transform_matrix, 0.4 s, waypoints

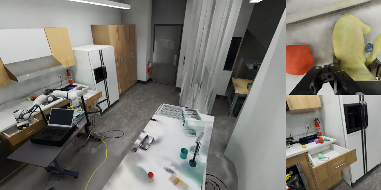R 531 579 69, -1 5 -100, 47 88 4, 56. Camera -1600 1720 1543, 19 -86 -48, -98 -21 0
matrix: -0.883 0.470 -0.015 0.531 0.469 0.882 0.053 0.579 0.038 0.039 -0.999 0.069; gripper: 0.056

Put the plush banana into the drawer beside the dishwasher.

matrix: -0.882 0.469 0.033 0.550 0.470 0.879 0.075 0.584 0.006 0.082 -0.997 0.075; gripper: 0.018
